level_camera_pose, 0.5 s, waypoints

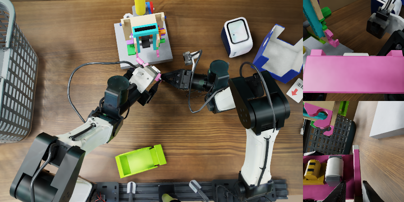R 43 828 337, -97 11 22, 17 94 29, 20. L -6 777 321, 58 39 72, 75 10 -66, 61. Camera 903, 0 96 29, 100 0 0
R511707334403511522517594529020 L499694330558539572575510434061

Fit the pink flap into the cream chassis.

R515706333403511522518594530018 L499694330558539571575509434021
